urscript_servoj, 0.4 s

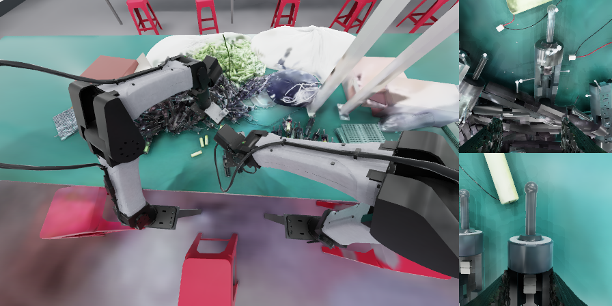R joints 54 106 66 -35 10 39, 248 -19 42, 29 10 -95, 23 -97 -3, 26. L joints -26 127 110 -63 -11 98, 440 129 94, 24 8 -97, -81 56 -15, 41. Camera 48 -14 563, 39 5 -92, 6 -100 -3
servoj([0.9402, 1.8481, 1.1560, -0.6126, 0.1702, 0.6809]) # right
rq_move(186) # right
servoj([-0.4558, 2.2145, 1.9250, -1.0950, -0.1882, 1.7127]) # left
rq_move(145) # left

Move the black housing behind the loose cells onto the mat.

rq_move(255) # right
servoj([-0.4609, 2.2393, 1.9149, -1.1090, -0.2093, 1.7098]) # left
rq_move(147) # left
